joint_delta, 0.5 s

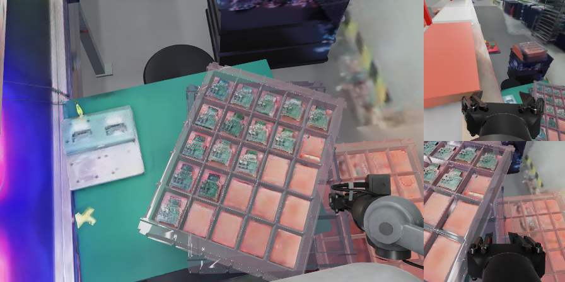R joints 29 -8 -94 132 113 -17 49, 347 -370 22, 46 -8 -89, -19 -98 -1, 39. L joints 33 74 -6 -115 -135 27 33, 410 329 537, 77 -24 -59, -27 -96 4, 89. Camera 97 6 987, 43 -9 -90, -21 -98 0

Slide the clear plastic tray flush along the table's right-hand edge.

R499505499500498504506461
